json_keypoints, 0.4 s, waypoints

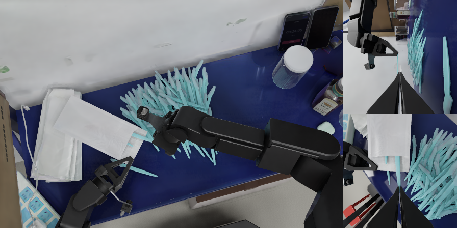R 461 43 109, 2 42 -91, 74 -61 -27, 2. L 433 134 89, 49 -87 0, 0 0 -100, 1. Camera 219 74 1221, 27 -7 -96, -25 -97 0
{"right": {"points": [458.2, -7.4, 217.3, 452.7, 50.1, 111.6, 469.2, 36.4, 105.6]}, "left": {"points": [374.9, 239.3, 88.7, 433.2, 134.4, 78.7, 433.2, 134.4, 99.6]}}

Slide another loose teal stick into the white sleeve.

{"right": {"points": [456.5, -5.4, 216.7, 451.3, 52.0, 111.0, 466.1, 39.8, 105.5]}, "left": {"points": [374.7, 240.0, 88.9, 434.3, 135.9, 78.3, 434.5, 135.9, 98.3]}}
